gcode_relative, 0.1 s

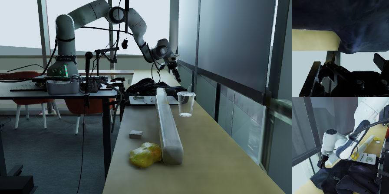R 767 251 85, 41 0 -91, -1 100 0, 88. Camera 512 -1566 365, 0 98 -22, 100 0 0

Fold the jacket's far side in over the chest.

G91 G1 X8.9 Y-0.4 Z-9.3 A0.1 B-0.7 C-0.1 S80.3
